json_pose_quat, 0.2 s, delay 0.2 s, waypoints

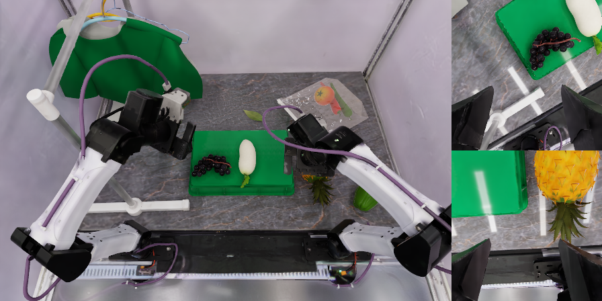R 194 -194 173, 40 -2 -91, -6 -100 0, 83. L 234 168 284, 57 -36 -73, -52 -86 2, 84. Camera -178 10 942, 50 3 -87, 1 -100 -3
{"right": {"position": [0.194, -0.194, 0.173], "rotation": [0.005, 0.978, -0.031, 0.207], "gripper": 0.083}, "left": {"position": [0.234, 0.168, 0.284], "rotation": [0.105, 0.898, -0.247, 0.349], "gripper": 0.084}}

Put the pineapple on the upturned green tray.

{"right": {"position": [0.162, -0.267, 0.156], "rotation": [0.001, 0.974, 0.001, 0.227], "gripper": 0.084}, "left": {"position": [0.233, 0.167, 0.284], "rotation": [0.106, 0.898, -0.241, 0.352]}}
